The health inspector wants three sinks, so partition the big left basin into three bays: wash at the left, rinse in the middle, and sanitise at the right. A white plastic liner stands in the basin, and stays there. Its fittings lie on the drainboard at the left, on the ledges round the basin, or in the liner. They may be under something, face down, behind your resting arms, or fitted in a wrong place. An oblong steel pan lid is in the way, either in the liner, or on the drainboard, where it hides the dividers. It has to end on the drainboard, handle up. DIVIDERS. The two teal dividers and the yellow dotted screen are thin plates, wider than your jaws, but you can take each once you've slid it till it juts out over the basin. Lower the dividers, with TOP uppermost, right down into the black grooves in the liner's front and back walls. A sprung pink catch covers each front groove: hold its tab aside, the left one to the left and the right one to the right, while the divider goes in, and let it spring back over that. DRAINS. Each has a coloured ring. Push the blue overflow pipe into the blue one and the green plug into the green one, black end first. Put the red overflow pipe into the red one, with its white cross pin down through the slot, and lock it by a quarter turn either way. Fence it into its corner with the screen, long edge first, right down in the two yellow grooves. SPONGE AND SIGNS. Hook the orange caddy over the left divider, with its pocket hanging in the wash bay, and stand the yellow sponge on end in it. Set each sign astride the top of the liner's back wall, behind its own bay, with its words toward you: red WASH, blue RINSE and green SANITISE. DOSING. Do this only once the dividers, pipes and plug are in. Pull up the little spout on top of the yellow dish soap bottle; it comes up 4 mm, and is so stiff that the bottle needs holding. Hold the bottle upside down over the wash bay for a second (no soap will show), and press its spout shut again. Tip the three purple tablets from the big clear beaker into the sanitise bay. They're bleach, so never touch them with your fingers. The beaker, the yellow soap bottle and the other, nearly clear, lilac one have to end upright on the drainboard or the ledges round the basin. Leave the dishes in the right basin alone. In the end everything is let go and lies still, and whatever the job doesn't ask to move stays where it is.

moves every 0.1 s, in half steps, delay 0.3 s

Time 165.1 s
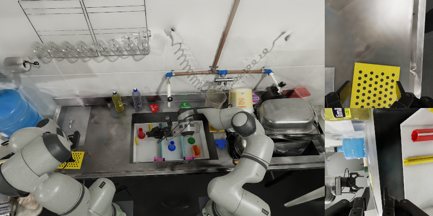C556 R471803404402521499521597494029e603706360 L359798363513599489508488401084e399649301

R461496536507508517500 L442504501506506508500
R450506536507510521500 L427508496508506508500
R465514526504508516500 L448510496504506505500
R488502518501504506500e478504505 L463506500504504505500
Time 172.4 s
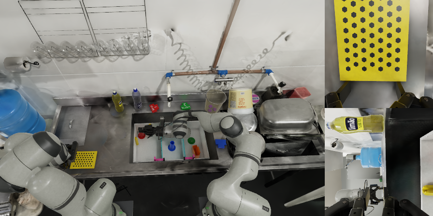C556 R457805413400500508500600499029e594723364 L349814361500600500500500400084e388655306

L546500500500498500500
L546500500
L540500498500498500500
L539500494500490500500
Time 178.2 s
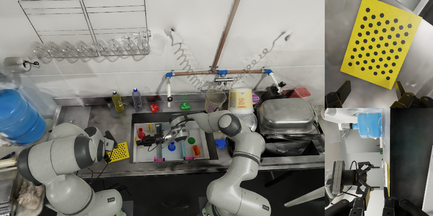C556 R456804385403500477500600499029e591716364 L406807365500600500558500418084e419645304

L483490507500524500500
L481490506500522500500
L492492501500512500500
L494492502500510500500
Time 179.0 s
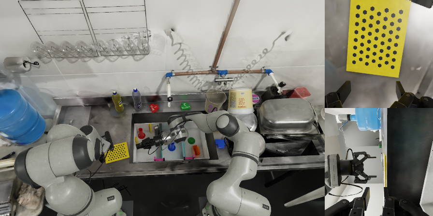C556 R455805381404500472500600499029e589716364 L402805366500600500537500407084e418645303

L498496501
hold
hold
hold
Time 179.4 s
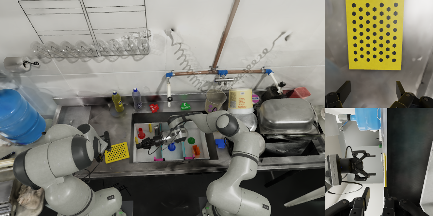C556 R455805381404500472500600499029e589717364 L400804367500600500527500404084e418645302

hold
hold
hold
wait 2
L500518500
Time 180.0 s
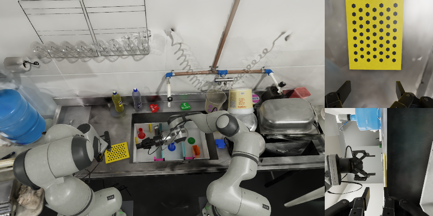C556 R455805381404500472500600499029e589717364 L400803367500600500527500404084e417645304

L500534500
L499542503
L498532505
L499520503
L501516502
L499516503
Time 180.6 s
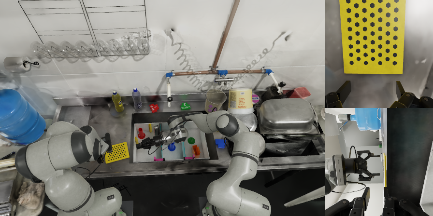C556 R455805381404500472500600499029e589717364 L400809367500600499527499404084e415647308

L499512503
L499510503
L501508502
L498508501
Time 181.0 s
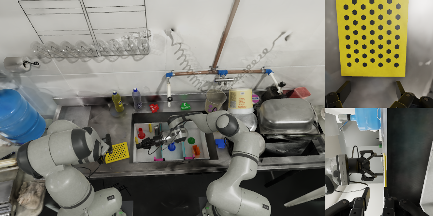C556 R455805381404500472500600499029e589717364 L400812367500600499527499404084e414649312

L498508501
L499508503
L501508502
L501506502
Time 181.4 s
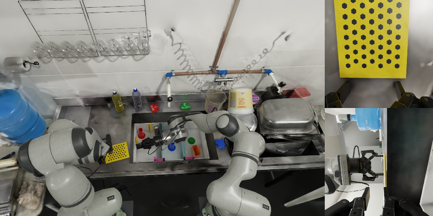C556 R455805381404500472500600499029e589717364 L400814367500600499527499404084e413650313

L500506500
L500508500
L500508500
L500508500
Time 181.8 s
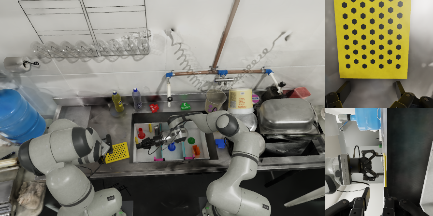C556 R455805381404500472500600499029e589717364 L400814367500600500527500404084e413650314

L499508498
L499508498
L499508498
L499508498
L499508498
L499508498
L499508498
L499508498
L499508498
L499508498
L499508498
L499502498
L499498498
L507498501
L515498505
L525500509500504500500
L529502512500506500500
L531502513500506500500
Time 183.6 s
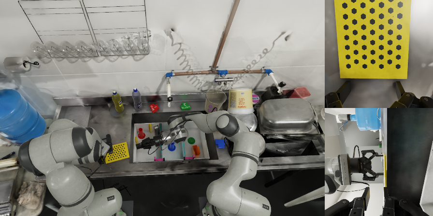C556 R455805381404500472500600499029e589717364 L400814367500600500527500404084e413650314

L532502515500508500500
L535502516500508500500
L534502514500506500500
L531504511500506500500
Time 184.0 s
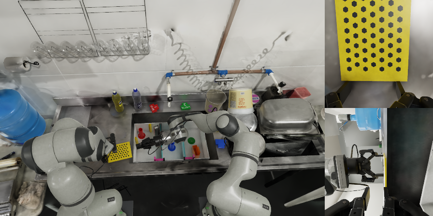C556 R455805381404500472500600499029e589717364 L406814370500600500522500402084e415650315

L528504510500506500500
L514504507
L505502502
L495478498
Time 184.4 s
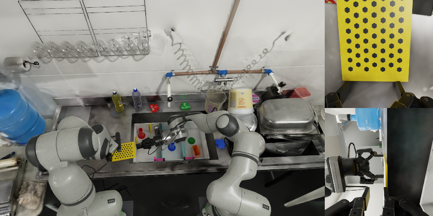C556 R455805381404500472500600499029e589717364 L413814372500600500517500401084e418650316

L491452495
L493458494
L499488494
L504512500
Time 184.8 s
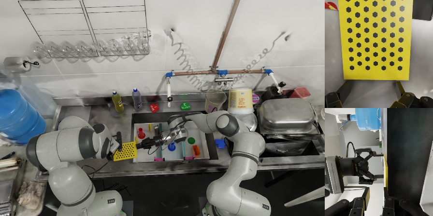C556 R455805381404500472500600499029e589717364 L414811373500600500516500401084e418650315

L502506504
hold
hold
hold
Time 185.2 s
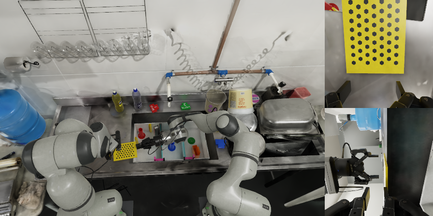C556 R455805381404500472500600499029e589717364 L413808372500600500516500401084e419647309

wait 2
R490508496
R481514491
R478518490
R482512493
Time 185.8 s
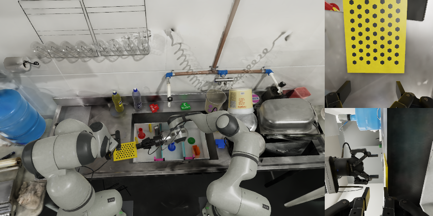C556 R455805381404500472500600499029e589717365 L413808372500600500516500401084e419647309

R491506499
R491506499
R488508498
R486508497
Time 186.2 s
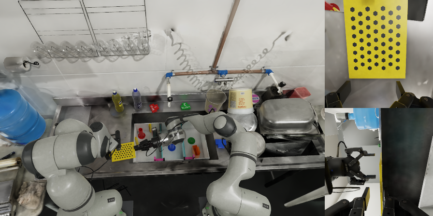C556 R451808379404500471500600499029e587720365 L413808372500600500516500401084e419647309

R486508497
R491504499
R496502500
hold
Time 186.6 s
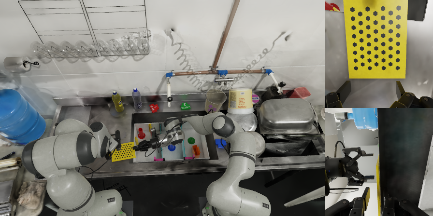C556 R449809378404500471500600499029e585721365 L413808372500600500516500401084e419647309

hold
hold
hold
R500500500500500500470
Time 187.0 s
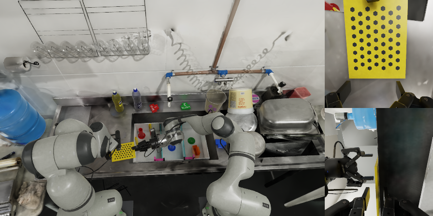C556 R449810378404500472500600499029e585722365 L413808372500600500516500401084e419647309

R500500500500500500470
R500500500500500500473
R500500500500500500483
R500500500500500500492
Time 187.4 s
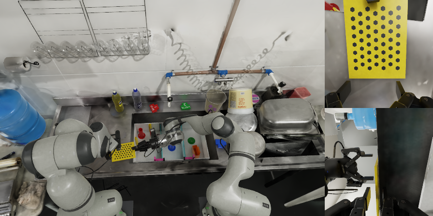C556 R449810378404500472500600499017e585722365 L413808372500600500516500401084e419647309

R500500500500500500495
R500500500500500500495
R500500500500500500495
L524482510495494498460
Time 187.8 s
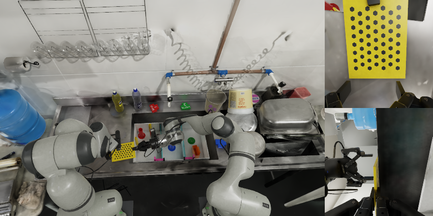C556 R449810378404500472500600499005e585722365 L413808372500600500516500401084e419647309

L545464518490490498460
L558452523488490497460
R500470500 L562446524486486497460
R501442502 L568444523483482496469
R510440504510498504495 L569444525485486495479
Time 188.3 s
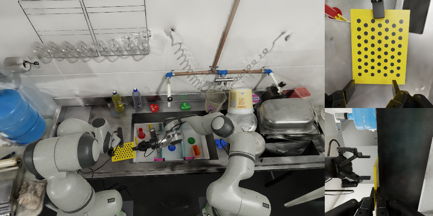C556 R449810378404500472500600499005e585721365 L419803375501600496521496402066e421646307

R520464507518496507495 L559450521488488497488
R522482506518496512495 L541462515488488498500
R519488505518496512495 L547458519488488498500
R517490508520496511495 L554454520488488497500
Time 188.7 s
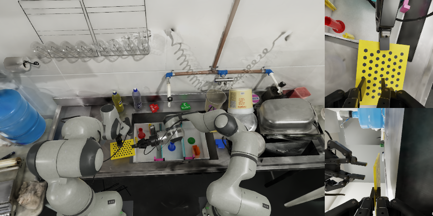C556 R449800379404500471498600505005e587715365 L434792380505599487531486406031e425645303

R517492508522496510495 L551458518488488497500
R519492509520494511495 L549460518488488498500
R521492508520494511495 L550458520488488498500
R519494509520496511495 L550458520488490497500
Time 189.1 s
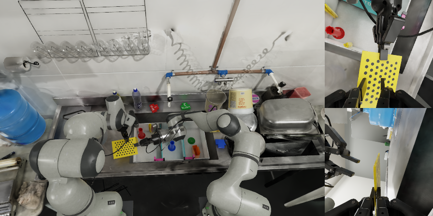C556 R453798380405497468490597520005e590715364 L444783384509597479538478410030e427645304

R518494507520496511495 L547456519488490497500
R520494507523494512495 L550458520488488498500
R520492511520494511495 L552456519488488498500
R523492512523494514495 L528474510493494499500
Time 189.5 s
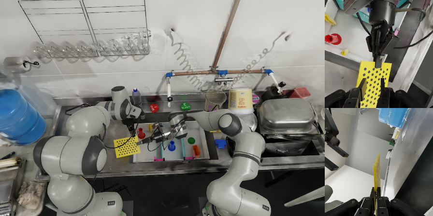C556 R457797382407496464482592535005e592715364 L455775388513595473545470416030e428646307

R526492511530494515495 L503494501
R530492513530494515495e510500498 L492504497
R531488513530494515495
R529490512530492515495 L498496501
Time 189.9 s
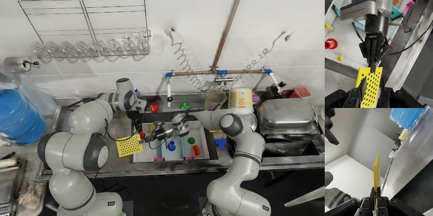C556 R462795384409494459471580553005e594715364 L463769391517593468549464421030e428647310

R528490510532492515495 L497496499
R518494506517496510495 L497498499
R516494506514496507495
R516496506519496509495
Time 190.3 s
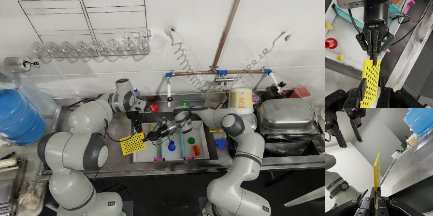C556 R468793387412495453460561569005e595715363 L463769392517593468549464421030e428647310

R517492510519496509495
R512494503509498507495
R511498500509496505495
R510498502511496506495
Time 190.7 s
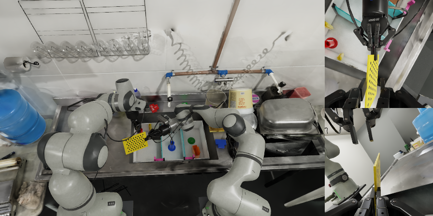C556 R470792388413495451456551574005e596715363 L462769391516593468549464421030e428647310

R514496507514496507495
R517494508514496507495
R512496503511498506495
R505498502
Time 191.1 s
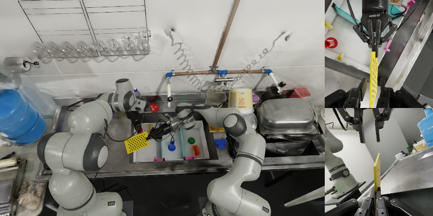C556 R473791389414496448452541577005e598715363 L462769391516593468549464421030e428647310

hold
hold
hold
hold
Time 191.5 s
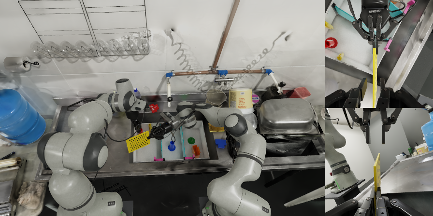C556 R474791390415496448450536579005e598715363 L462769391516593468549464421030e428647310

hold
hold
hold
hold
hold
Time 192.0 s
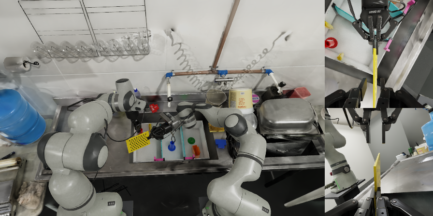C556 R474791390415496448450535579005e598715363 L462769391516593468549464421030e428647310

L496514491
L491524484
L490530482
L494516492
L499512494
L502512495
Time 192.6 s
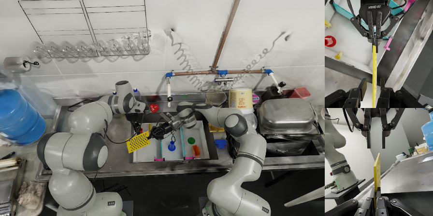C556 R474791390415496448450536579005e599716362 L461772389516593468550464421030e428647310

L504516494
L503514497
L502512495
L502514495502500499500
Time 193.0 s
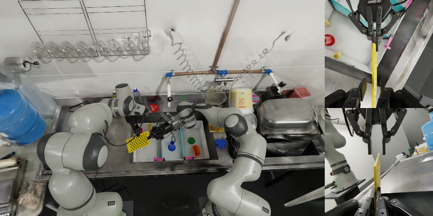C556 R474791390415496448450536579005e599716362 L461775388516593468550464421030e428647310

L503510497
L502504499
hold
hold
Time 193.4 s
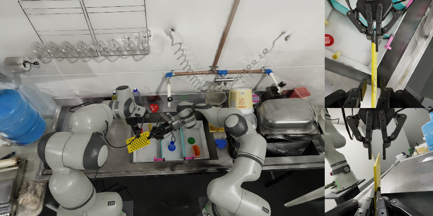C556 R474791390415496448450536579005e599716362 L461778387516593468550465421030e428648311

hold
L500500500500500500470
L500498500500500500470
L500500500500500500473
L500500500500500500483
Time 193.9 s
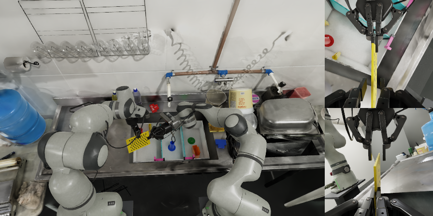C556 R474791390415496448450536579005e599716362 L461778387516593468550465421027e428648311

L502500499500500500493
hold
hold
hold
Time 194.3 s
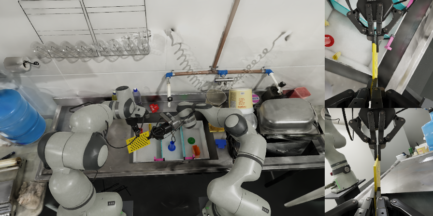C556 R475791389415496447450536579005e599716362 L461778387516594469550465421004e428648311

R501500502500500500520
R501500502500500500520
R501500502500500500519
R499500498500500500510
L496500502
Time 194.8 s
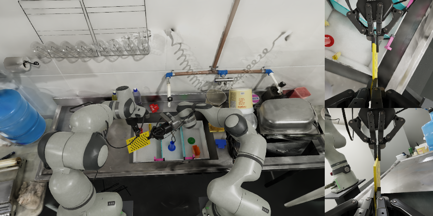C556 R475791390415496447450535579010e599716362 L461778387516594468549465421004e428648311

hold
hold
hold
R526500515
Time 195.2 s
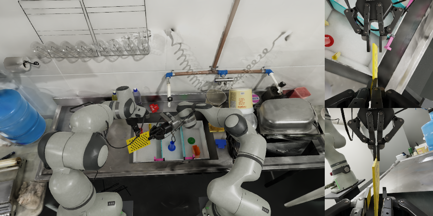C556 R475791390415496448450536579025e599716362 L461778387516594468550465421004e428648311

R552502530
R554500529
R551496522496502495500
R549496518496506491500
R546494517499506492500
R540484507498510490500 L505508528509494501496
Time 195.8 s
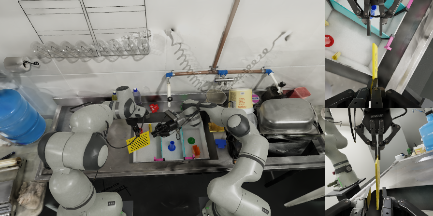C556 R484791395414496449451536579025e602715361 L461778387516593468550465421004e428648311

R524488496496512486500 L513514557516488502496
R525484494497514484500 L519522570519486503496
R523484497498510490500 L515516546510492502496
R525486498496510491500 L511518545510490504496
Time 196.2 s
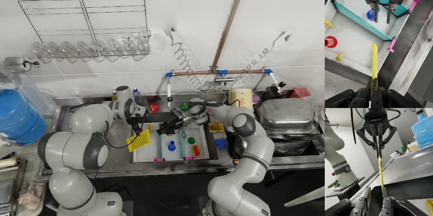C556 R492789398411502454459541581025e607709359 L462779391517595473552468421004e428648312

R525490498495514487500 L506522556514486507496
R533482497497516484500 L510532570518484507496
R524482494500510489500 L506524541510490504496
R507494497 L497524540511492506496
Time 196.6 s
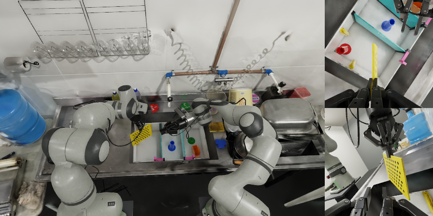C556 R498787398408510463472548583025e612698354 L464783404516598487561480423004e428651317

R494506501 L491528551514488507496
R496504502 L495538561517486508496
L496532543510490504496
L496524528508494503496
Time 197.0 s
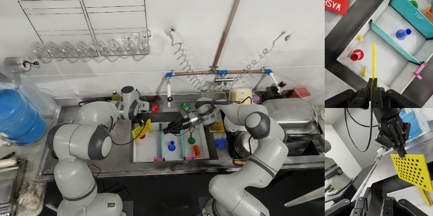C556 R501785397407514467478549584025e614691350 L465788415512599498568490427004e429654323

L497524519505496502496
L496532517505496502496
L498526516
L497516512503498503496
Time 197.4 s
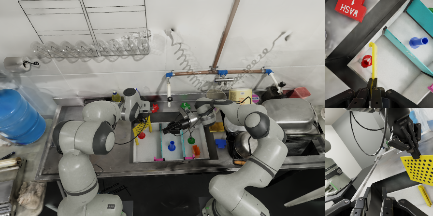C556 R501785398407514467478549584025e614691350 L464794421510599505571496430004e430657327

L498512512
L499514509503498501496
L498514510503496501496
L497512508
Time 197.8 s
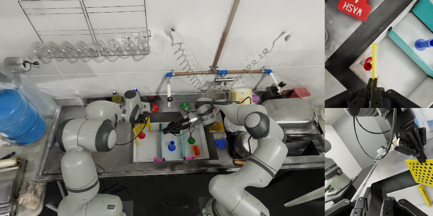C556 R501784398407514467478549584025e614691350 L463798423509599507573498431004e430660331

L502510504
L502510504
L499506503
hold
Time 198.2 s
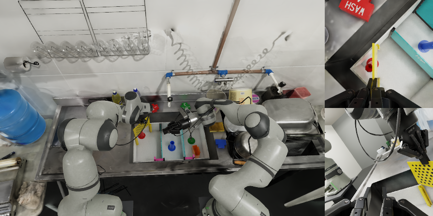C556 R501784398407514467478549584025e614691350 L463801424509599509574500432004e431661332

hold
hold
hold
L498506501505500496496
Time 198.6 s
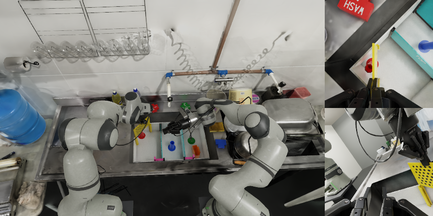C556 R501784398407514467478549584025e614691350 L463802425509599509574500432004e431662333

L497512499508500492496
L496520495506500493496
L500522496
L500512496
L493506490
